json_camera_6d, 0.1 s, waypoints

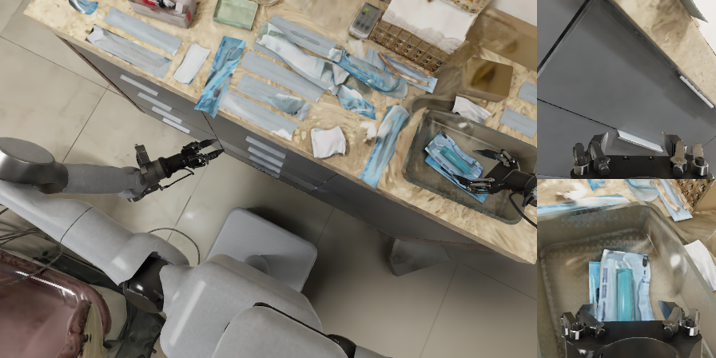R 514 -41 833, -33 -35 88, 68 -73 -4, 81. L -160 -109 1024, 88 -40 25, 44 51 -73, 70. Camera 1676, 1 -14 -99
{"right": {"position": [0.514, -0.041, 0.833], "rotation": [-0.652, -0.590, -0.476, 0.685, -0.728, -0.036], "gripper": 0.081}, "left": {"position": [-0.160, -0.109, 1.024], "rotation": [-0.169, -0.756, -0.632, 0.442, 0.515, -0.734], "gripper": 0.070}}

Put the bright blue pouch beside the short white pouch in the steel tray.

{"right": {"position": [0.515, -0.041, 0.825], "rotation": [-0.653, -0.591, -0.474, 0.686, -0.727, -0.038], "gripper": 0.084}, "left": {"position": [-0.169, -0.113, 0.981], "rotation": [-0.084, -0.691, -0.718, 0.507, 0.591, -0.627], "gripper": 0.070}}
